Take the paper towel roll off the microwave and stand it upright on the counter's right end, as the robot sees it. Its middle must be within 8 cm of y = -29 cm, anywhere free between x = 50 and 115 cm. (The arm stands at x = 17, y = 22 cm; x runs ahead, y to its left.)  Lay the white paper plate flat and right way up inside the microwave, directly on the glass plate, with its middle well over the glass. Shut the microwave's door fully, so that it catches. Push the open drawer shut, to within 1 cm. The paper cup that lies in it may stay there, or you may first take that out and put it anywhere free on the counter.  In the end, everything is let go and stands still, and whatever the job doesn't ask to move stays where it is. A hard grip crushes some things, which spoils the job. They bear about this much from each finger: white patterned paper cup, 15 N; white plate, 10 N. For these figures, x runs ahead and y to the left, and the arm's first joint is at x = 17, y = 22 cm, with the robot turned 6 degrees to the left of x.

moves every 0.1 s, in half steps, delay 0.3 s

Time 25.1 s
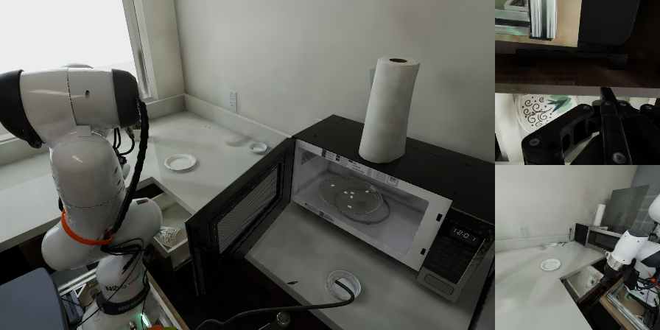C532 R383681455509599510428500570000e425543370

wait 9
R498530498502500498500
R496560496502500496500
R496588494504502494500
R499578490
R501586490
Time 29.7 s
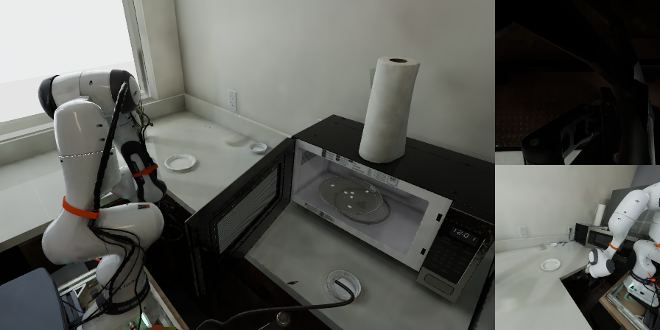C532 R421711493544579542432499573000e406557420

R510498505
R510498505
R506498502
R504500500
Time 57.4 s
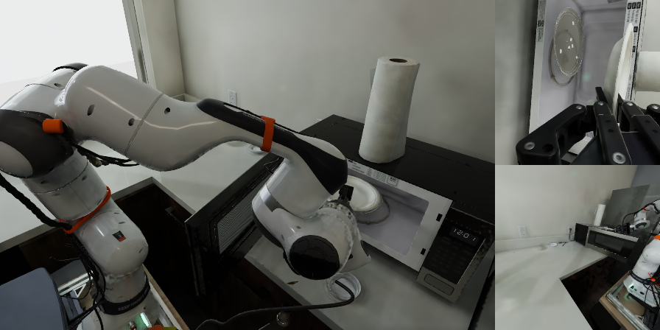C532 R559620391544541580522409535011e424545358

R525568510498504494500
R525564508496504494500
R526554506496504494500
R526546506498504494500
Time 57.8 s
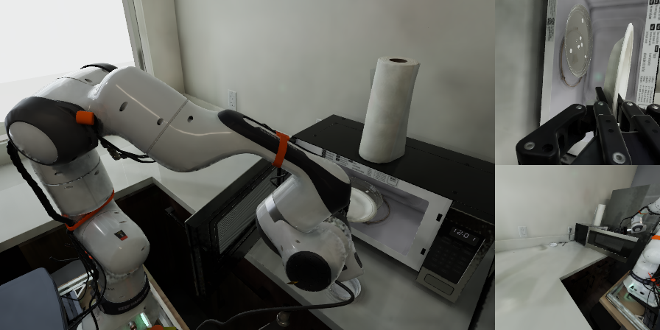C532 R560631393545541580523409534011e430545365

R524540504498504494500
R522532502498504494500
R522526502498504494500
R520520499498504494500
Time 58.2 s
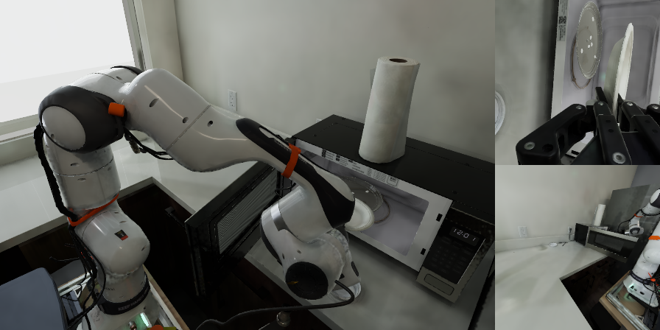C532 R561639395545541579523409534011e437546372

R520516499501504492500
R520514499501504492500
R520516499501504492500
R518512497498504494500
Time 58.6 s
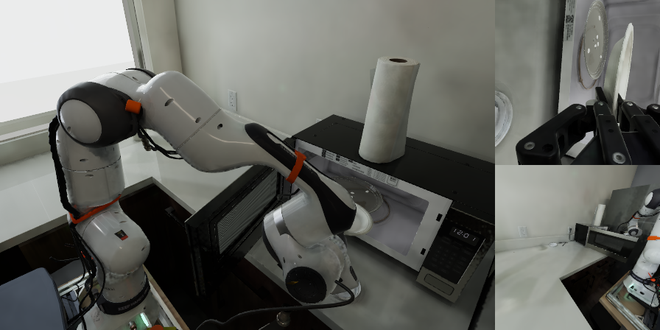C532 R562644396546542579524409535011e441547376

R516508495498504494500
R516502495500504494500
R516496497501504492500
R516496497501502492500
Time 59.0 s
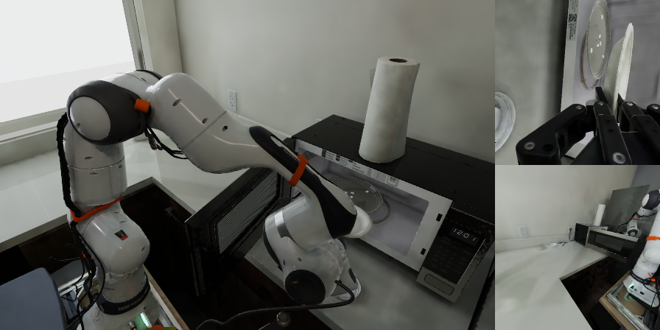C532 R562647396546542578524409535011e443548378

R516496497500502494500
R514498497
R512498497
R510498499
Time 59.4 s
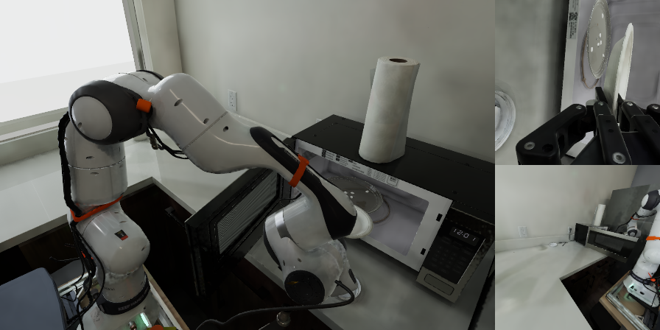C532 R563647396547541578523409534011e444548379

R506498498
hold
hold
hold
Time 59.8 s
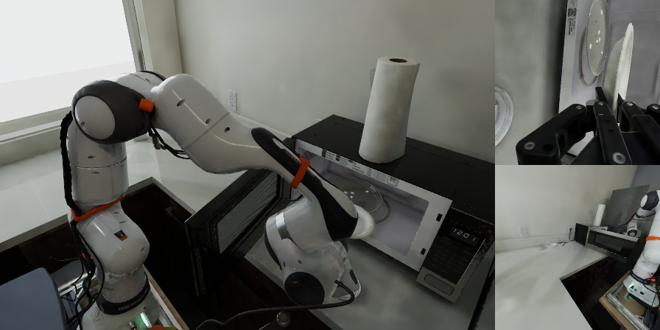C532 R564647396548540578522409534011e444548380

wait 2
R510506529
R522512556
R529516570498500502500
R534524579494500502500
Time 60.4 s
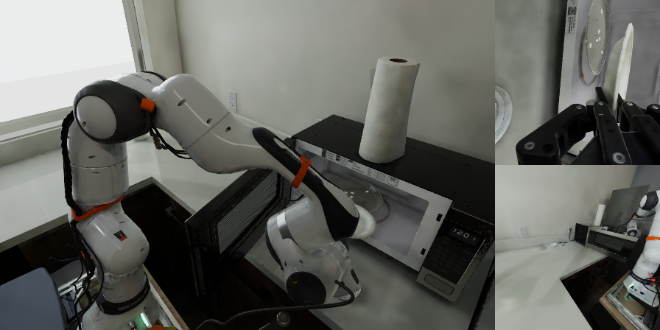C532 R564647396548540578521409534011e445548380

R538530581492502503500
R539528577490504503500
R541528577490504505500
R542526579492504505500
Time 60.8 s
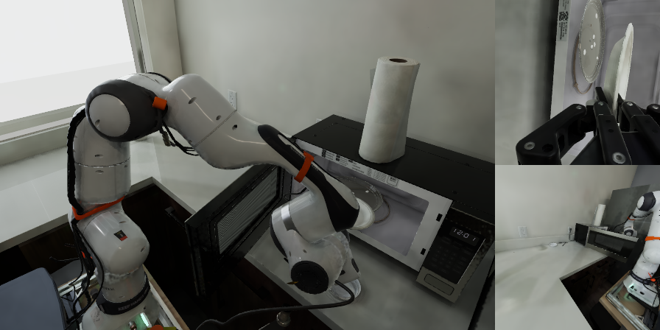C532 R567647404547539579521408533011e447549383

R541524573492504505500
R543526575492506505500
R542526577492506505500
R541524573492506505500
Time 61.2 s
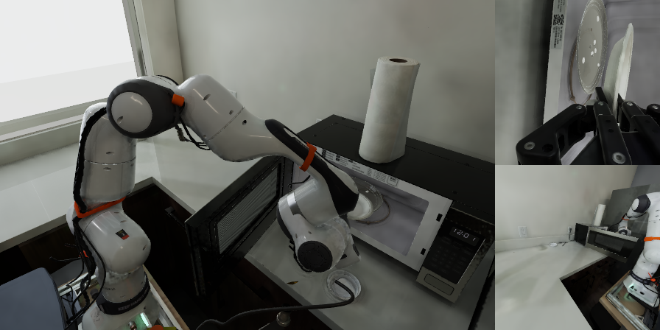C532 R572651419546541579521409535011e451552391

R543524575492504505500
R544524577492506503500
R543522573492506503500
R543526571490506505500
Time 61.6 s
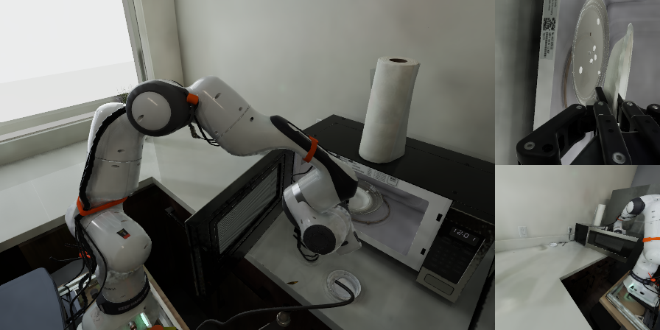C532 R577653429546542578522409536011e453555397

R539528565489506507500
R538526555487506507500
R529520536490506505500
R526520526488506505500
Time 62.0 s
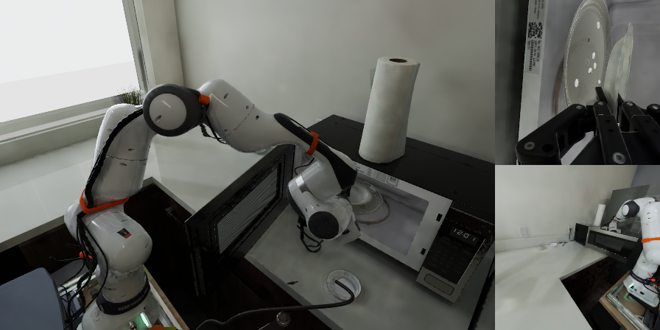C532 R582657442545544577523410538011e457560404

R523520518488506505500
R519520515485506507500
R515518511488506505500
R511516511486504505500
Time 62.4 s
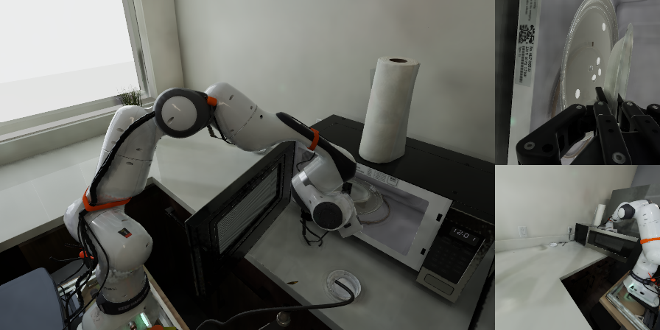C532 R585660449544548576525412541011e459564409

R509516509485504507500
R507516509485502507500
R507516509483502507500
R508516507483502507500
